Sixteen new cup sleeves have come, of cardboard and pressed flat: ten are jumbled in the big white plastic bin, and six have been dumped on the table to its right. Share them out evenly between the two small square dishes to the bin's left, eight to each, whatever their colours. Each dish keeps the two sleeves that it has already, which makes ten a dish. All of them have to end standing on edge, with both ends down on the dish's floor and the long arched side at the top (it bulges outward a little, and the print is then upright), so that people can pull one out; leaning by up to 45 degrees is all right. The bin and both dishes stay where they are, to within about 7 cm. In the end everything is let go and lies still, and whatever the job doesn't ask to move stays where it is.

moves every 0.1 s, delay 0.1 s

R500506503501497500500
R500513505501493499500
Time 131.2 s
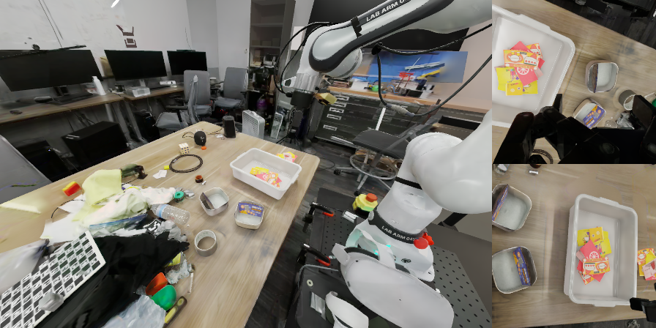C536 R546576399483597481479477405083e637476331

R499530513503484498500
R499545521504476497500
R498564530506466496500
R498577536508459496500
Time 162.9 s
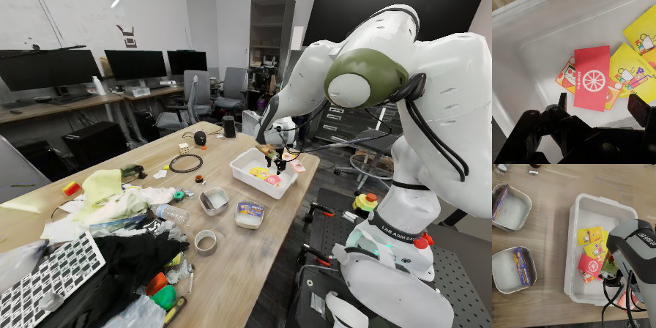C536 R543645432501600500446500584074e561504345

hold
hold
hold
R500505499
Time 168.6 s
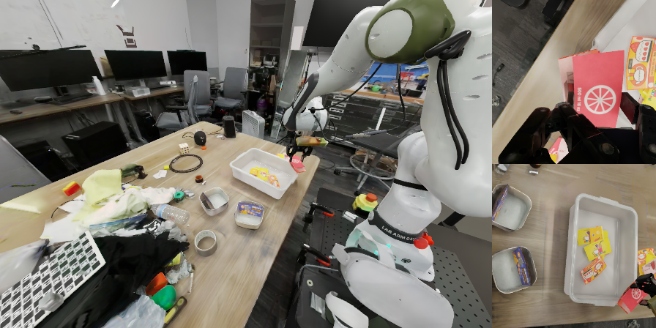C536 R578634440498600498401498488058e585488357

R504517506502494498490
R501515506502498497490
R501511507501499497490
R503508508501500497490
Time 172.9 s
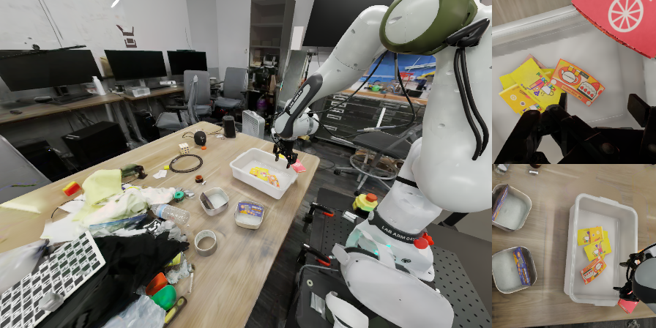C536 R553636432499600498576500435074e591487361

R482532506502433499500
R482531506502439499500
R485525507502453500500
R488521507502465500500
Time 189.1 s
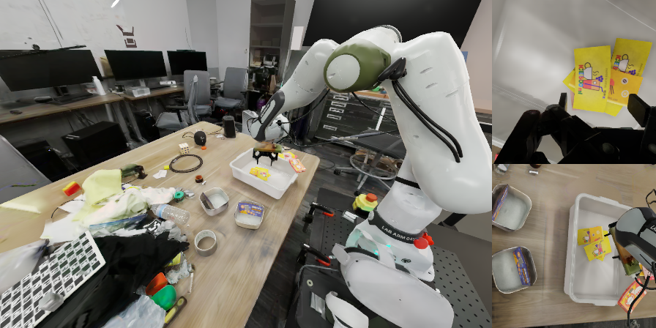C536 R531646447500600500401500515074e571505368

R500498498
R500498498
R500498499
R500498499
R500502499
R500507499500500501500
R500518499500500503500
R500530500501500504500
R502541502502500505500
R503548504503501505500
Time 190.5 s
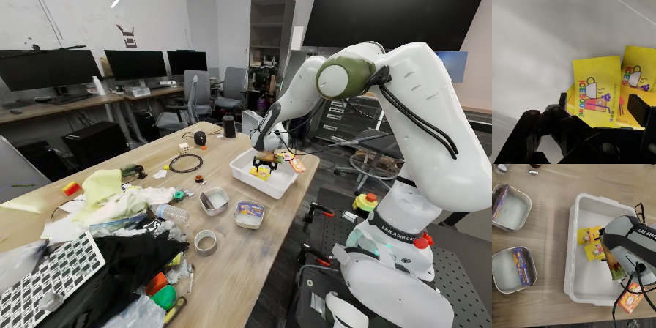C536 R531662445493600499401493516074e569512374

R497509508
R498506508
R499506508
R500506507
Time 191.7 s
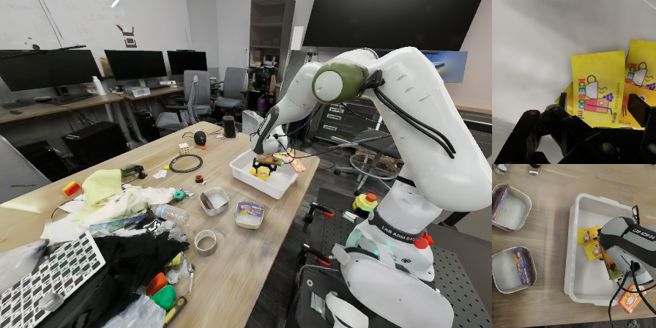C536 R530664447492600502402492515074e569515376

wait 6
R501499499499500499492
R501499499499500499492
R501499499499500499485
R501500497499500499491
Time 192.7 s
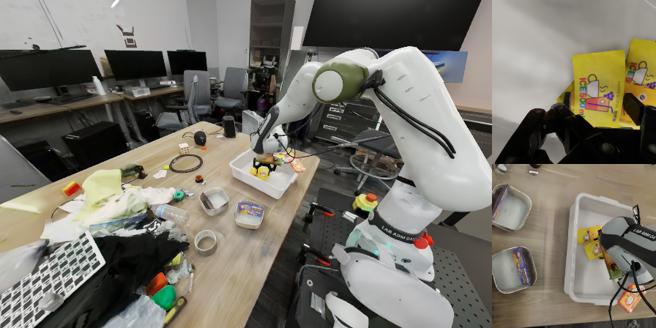C536 R530664448492600502402492516061e569514376

R502500497499500499483
R502502495499500499488
R502498495499500499488
R502495496499500499488
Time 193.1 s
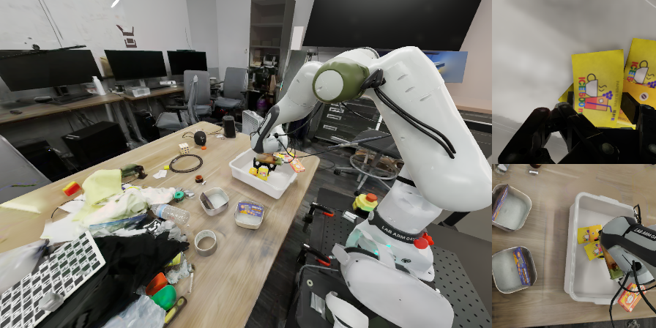C536 R530663448492600502402492516058e569513375

R505479496499498499490
R508463495499497498490
R516438495499494498490
R523418493499491497490
R538414488499489496490
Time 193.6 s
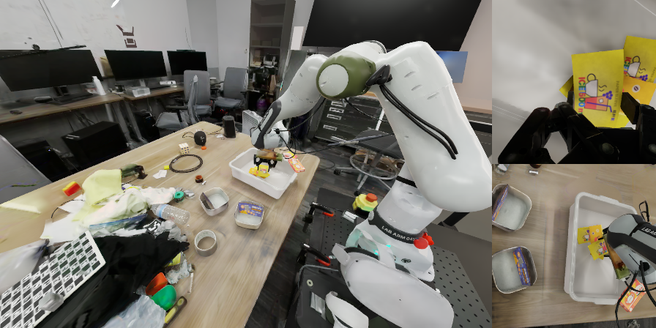C536 R532652450493600502401493511058e573507372

R550417484499487496490
R569438478498487496490
R583458475498486496490
R592479474498486497490
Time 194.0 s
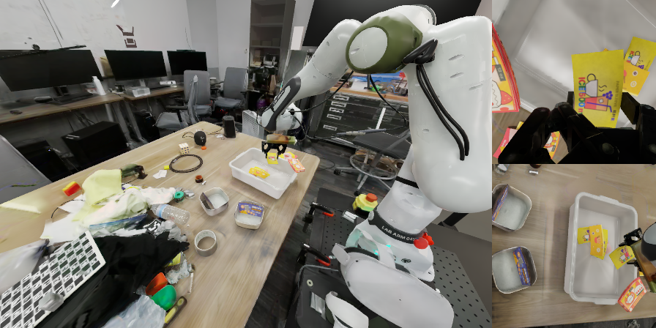C536 R551631448497600501400497497058e585492365

R594491474499486497490
R579502478500489498490
R563508483501490499490
R538513487502493499490
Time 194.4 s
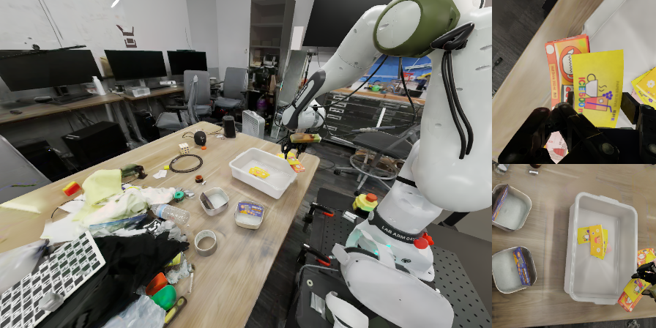C536 R573632444500600498401499489058e594487363

R520516492502495499490
R507513495502497500490
R501510498
R500507501
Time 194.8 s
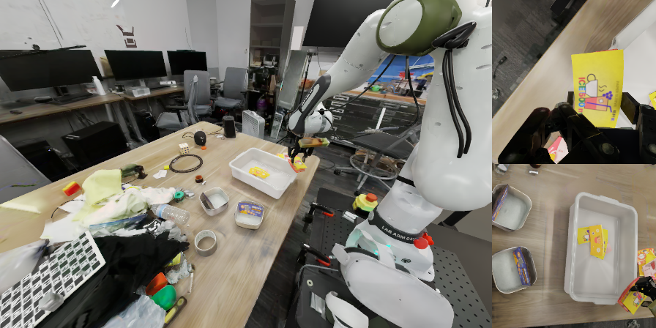C536 R578636441500600499401500485058e595487364

R501505502
R502503502
R502502502
R501502502
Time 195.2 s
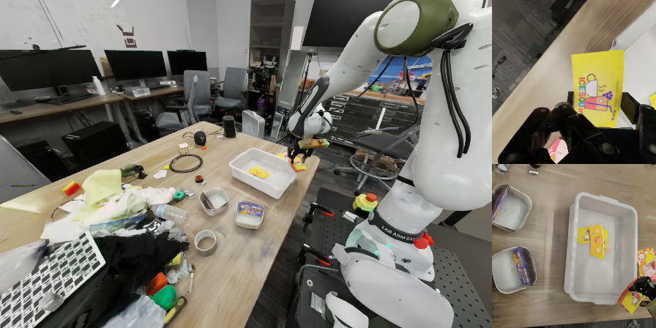C536 R578636441500600499401500485058e595487364

R501502502
R501502501
hold
hold
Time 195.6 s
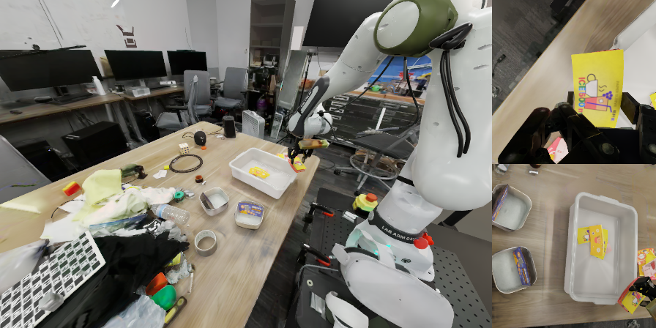C536 R578637442500600500401500484058e595487365

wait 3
R497499503
R495499505
R495499505
R496499505
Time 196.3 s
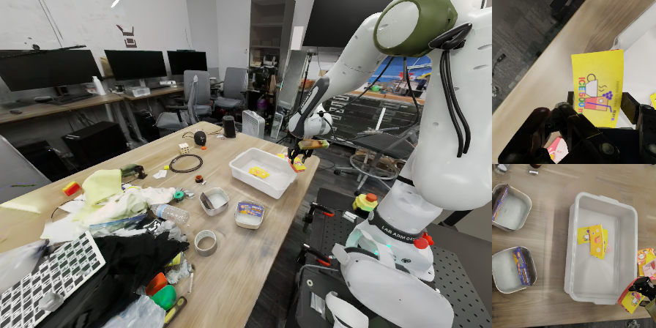C536 R577637442500600500401500484058e595487365

R498499504
R499499503
R499499503
hold
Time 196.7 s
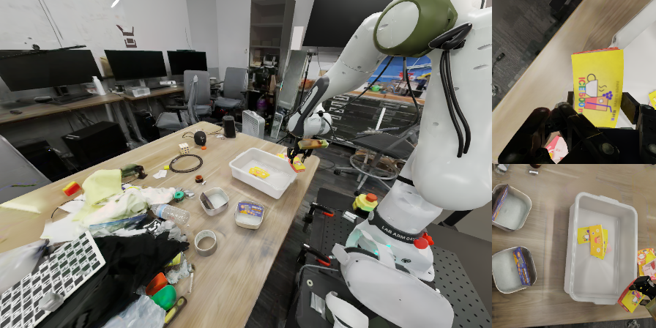C536 R577637443500600501401500484058e595487365

hold
hold
hold
hold
hold
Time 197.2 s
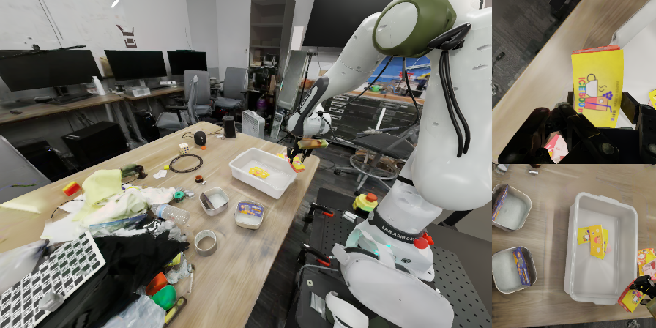C536 R577637443500600501401500484058e595487365

hold
hold
hold
hold
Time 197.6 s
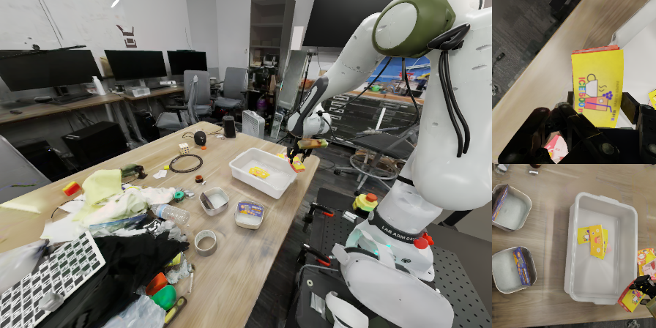C536 R577637443500600500401500484058e594487365

R501500500500500500516
R501500500500500500516
R500496500500501500516
R499492500500502500507
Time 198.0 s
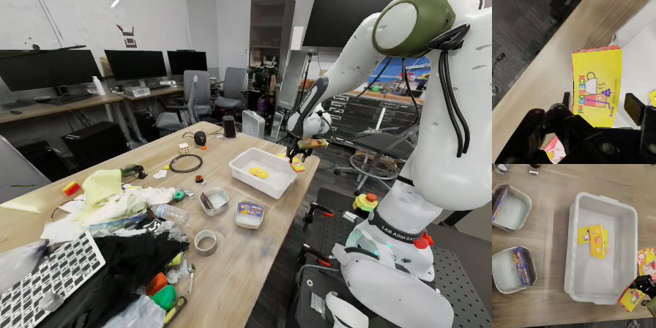C536 R577637443500600500401500485075e594487365

R491486501500510500500
R483482501500517500500
R468482501500531500500
R456483502500542499500
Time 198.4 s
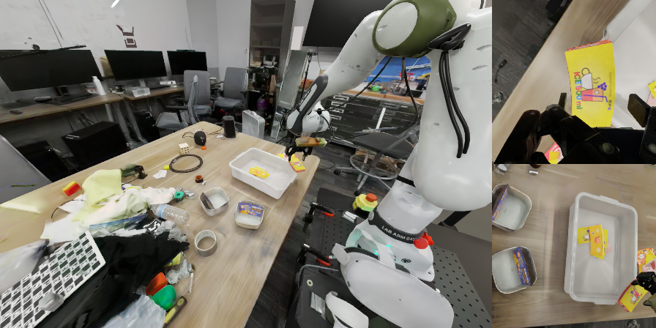C536 R572633444500600500400500507074e593487363

R447489503500553499500
R441495505500560499500
R440502508500565499500
R441507510500567498500
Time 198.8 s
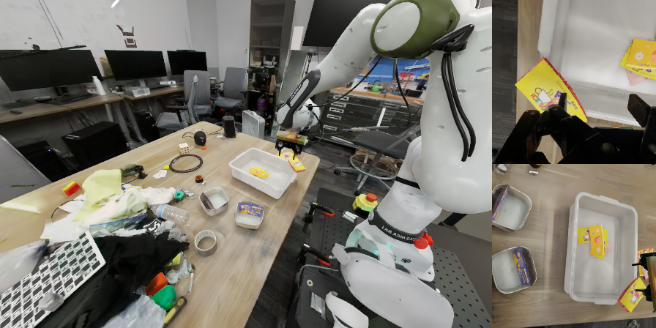C536 R556630444498600499418499557074e587489361

R443512512500568497500
R444515513500568497500
R448523513500568497500
R452530513500567498500
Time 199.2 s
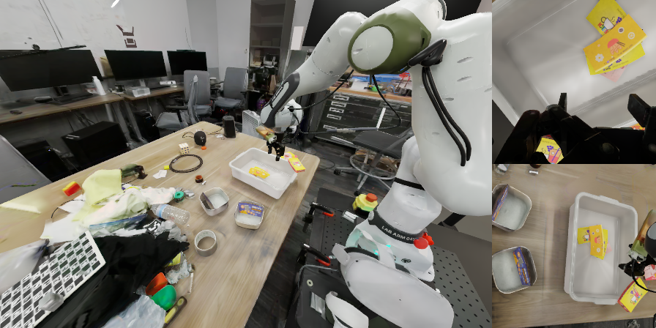C536 R538632446498600499475501597074e575496359

R460535513501561497500
R468538512501555497500
R477532511501542498500
R484524510501531498500
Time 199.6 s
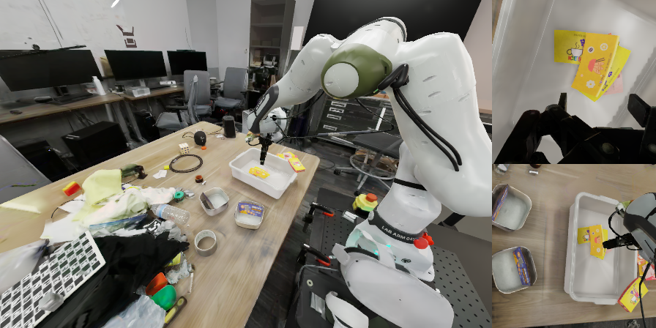C536 R527643448500600499537501593074e564507360

R491513508501518499500
R496505507501510499500
R498500504500505500500
R499498502500503500500
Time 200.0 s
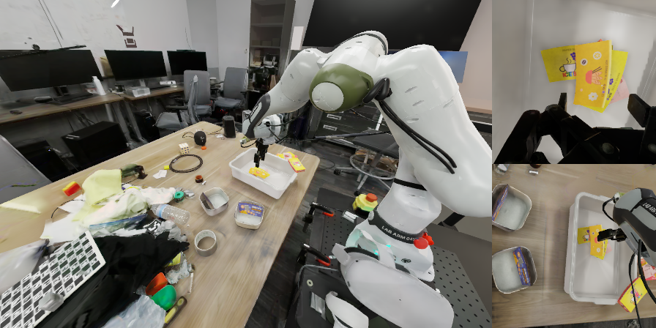C536 R525646449501600499546500589074e560511360

R499498501
hold
hold
hold
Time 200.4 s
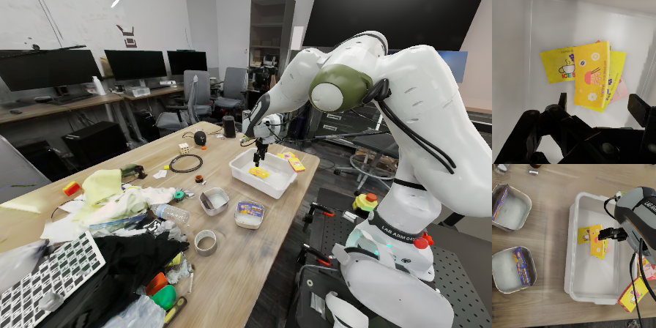C536 R525645449500600499548500588074e560512360

hold
hold
hold
hold
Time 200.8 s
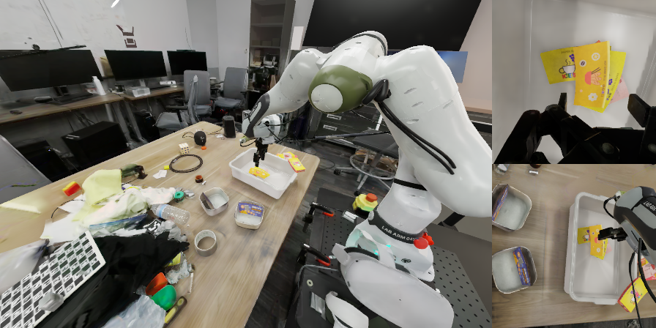C536 R525645449501600500548500588074e560512360

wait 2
R500505501
R499509501
R499521502501499501500
R498531503
R496541504502497502500
R496546506502496502500
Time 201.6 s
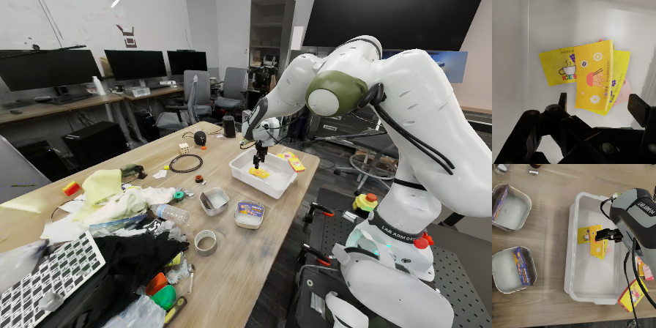C536 R525653448501600499548500587074e558517361

R497541508502496502500
R497534508502497502500
R496521508502497502500
R495512507502497502500
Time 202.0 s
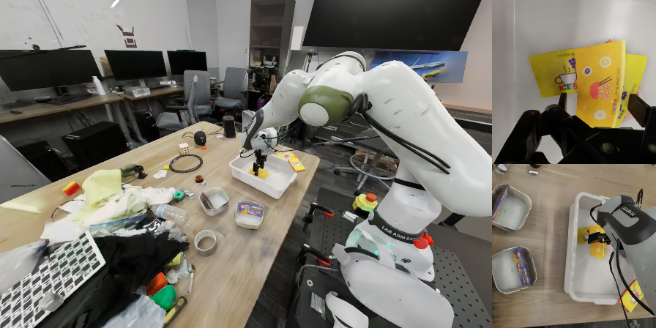C536 R525663449501600500548500588074e555522364

R495505506502497503500
R495502506502498503500
R496501505501498503500
R497501504501498502500
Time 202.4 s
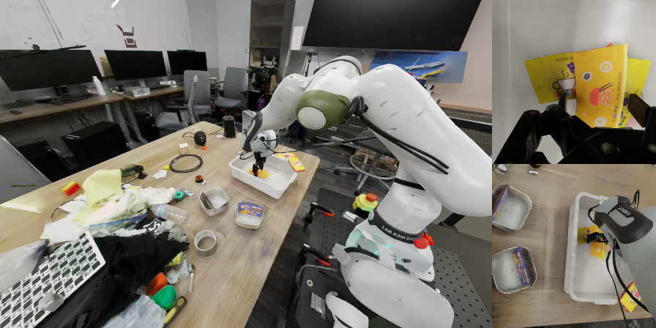C536 R524664449501600500547499588074e555524364

R498501504501498502500
R498502503501498502500
R499501503
R499500502
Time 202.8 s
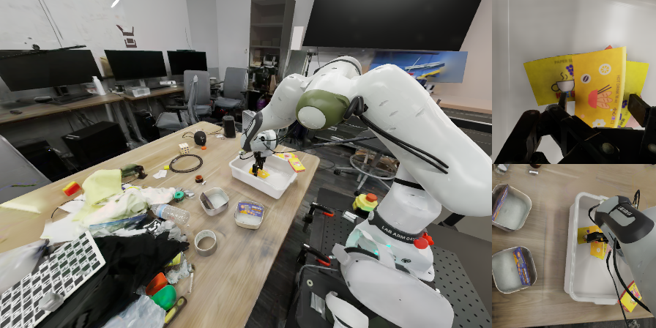C536 R524665450500600501546499589074e555524365

hold
R499498500
R499498499
R499498498
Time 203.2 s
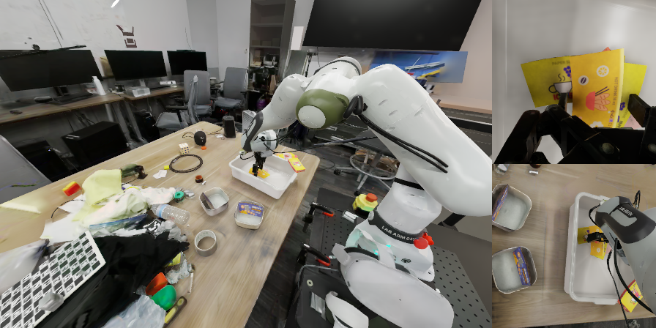C536 R524665451499600501546499589074e556524366

R500498498
R500498498
R500498498
R500498498
R501499498
R501499498
R502500498
R502500498
R502500498500500500492
R502500498500500500492
R502500498500500500485
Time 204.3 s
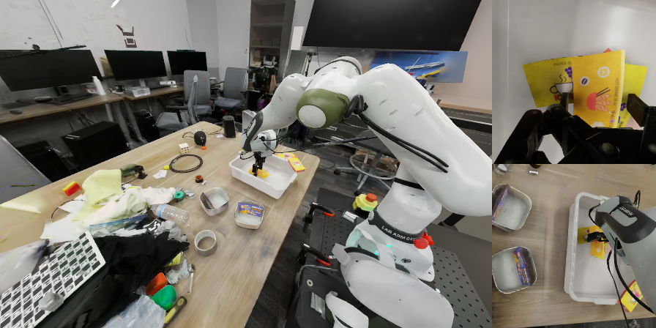C536 R524664451499600501546499589066e556524366

R501500498500500500490
R501500498500500500482
R501502497499499500488
R501498498500499500488
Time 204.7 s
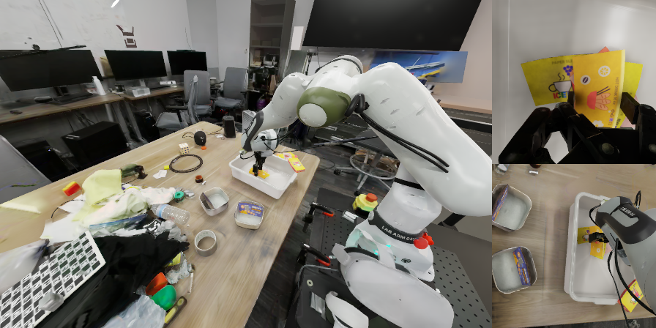C536 R524664450499600501546499589058e556523365

R501494499500499500488
R504480499500491500490
R507466499500482500490
R516445499500465499490
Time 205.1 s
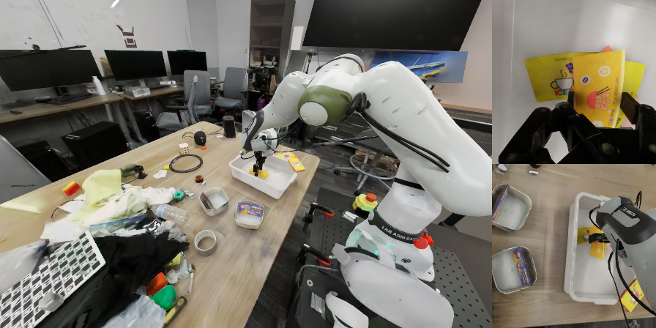C536 R524662450498600501539500592058e558519365

R524429498500452498490
R534421493499440498490
R540419489498433498490
R552433485497429498490
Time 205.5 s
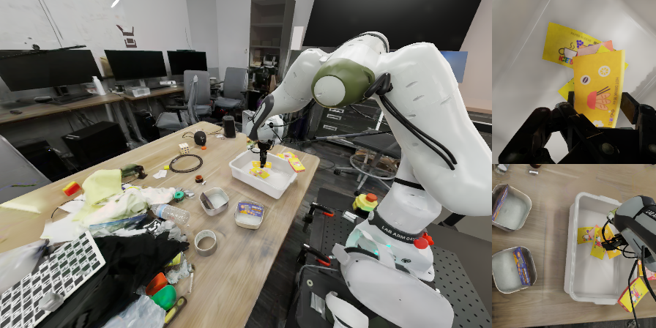C536 R530642451499600502483497599058e567506363

R562447483497428498490
R576467482498427498490
R583481482498428498490
R562490486499448499490
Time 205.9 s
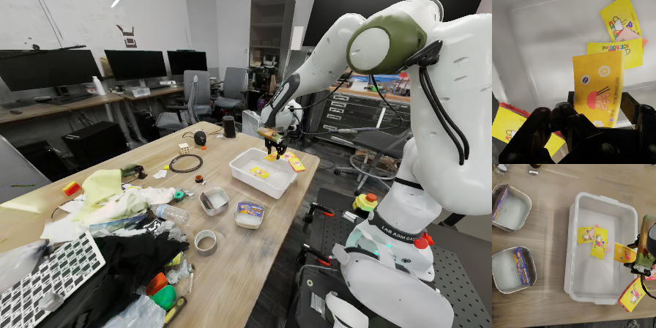C536 R553630446500600499416501555058e583492361

R560495488501449500490
R560497490502445500490
R557503492502448500490
R553508494502456500490
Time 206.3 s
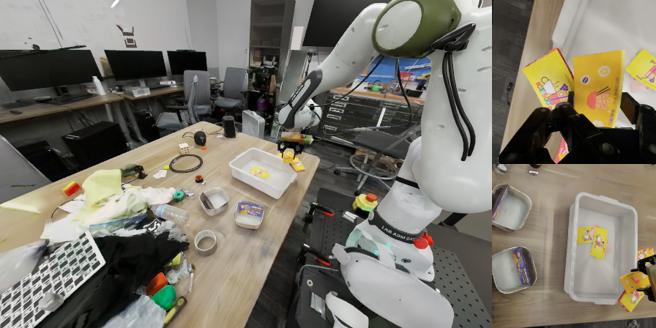C536 R568631443500600498401500510058e592487362

R535512498502471500490
R520516501502482499490
R508513504501491499490
R502511507501496499490
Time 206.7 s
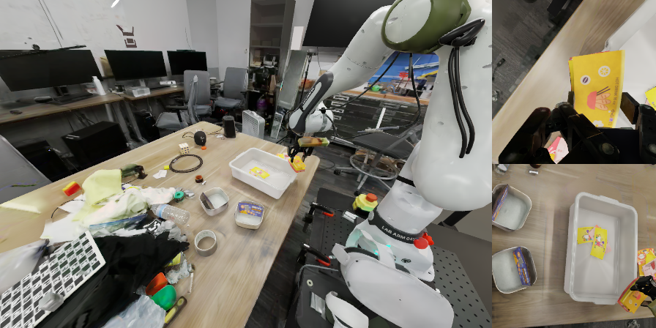C536 R576635440499600498401499485058e597485363

R502508510
R503506512
R504505512
R504504512
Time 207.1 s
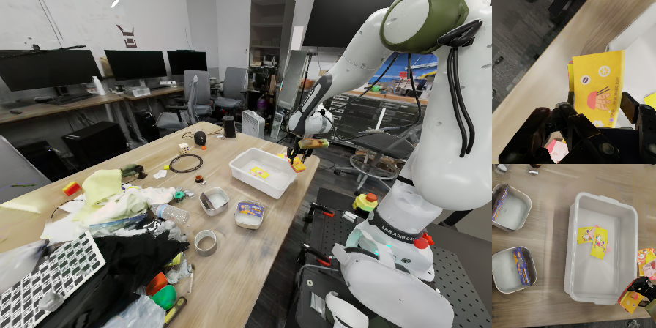C536 R576635439499600498401499483058e597486363

R504504512
R503504512
R503503511
R501503509
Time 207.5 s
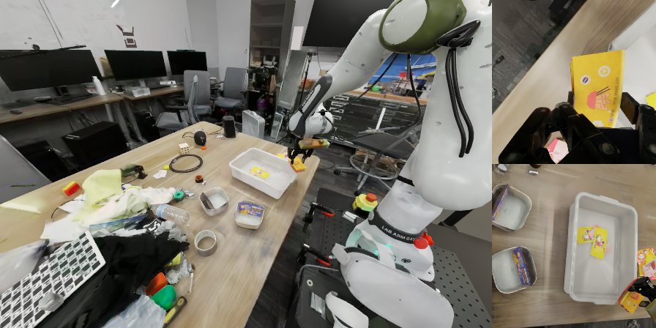C536 R577636441500600499401499484058e596486364

R500501507
R499501504
hold
hold
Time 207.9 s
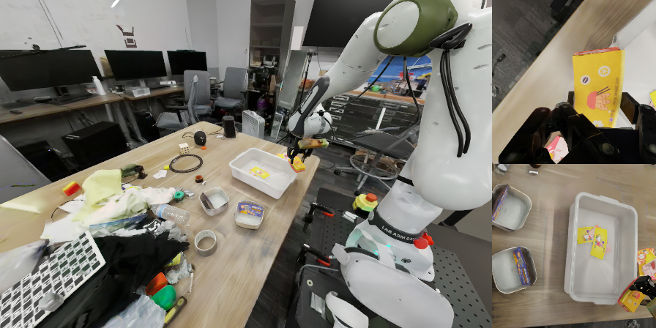C536 R577637443500600500401500484057e595487365

hold
R500499498
R500499498
R500499498
R500499498
R500499498
R500499498
R500499498
R500498498500500500517
R500498498500500500517
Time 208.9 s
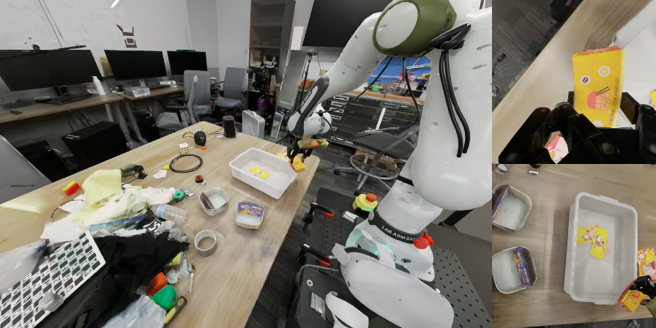C536 R577637443500600500401500484058e595487365

R499494499500501500516
R498489499500502500508
R491484500500512500500
R484480501500522500500
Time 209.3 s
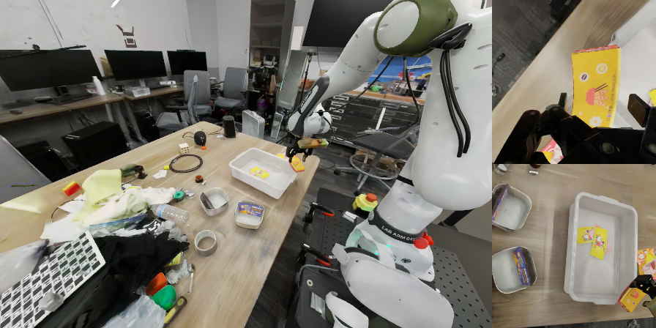C536 R576635443499600500401499490074e595487364

R471482504500539499500
R460486507499552499500
R452493510499562498500
R448499513499569498500
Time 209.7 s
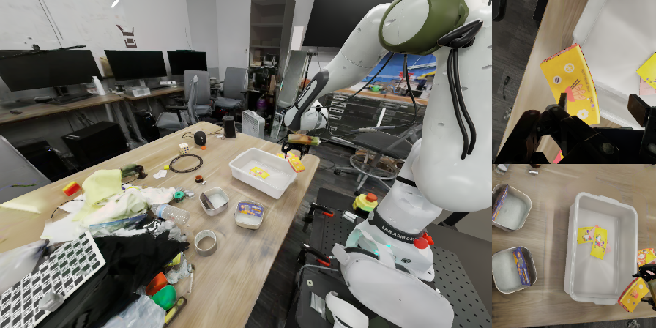C536 R566630443498600500405498532074e592487361

R448505517499572497500
R448509519499574496500
R450513521499574496500
R451516521499575496500
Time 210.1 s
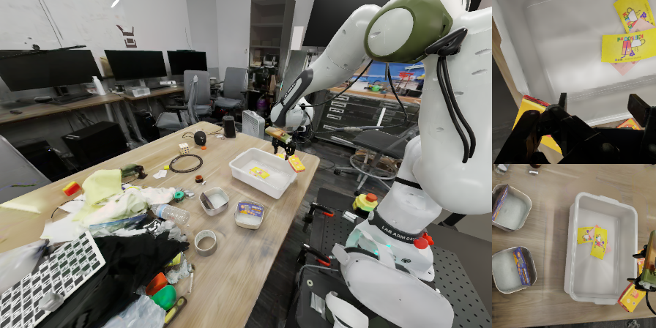C536 R547630446496600499461499592074e581492360

R455524521499575496500
R458531520499575495500
R465536519499569495500
R469538518500563495500
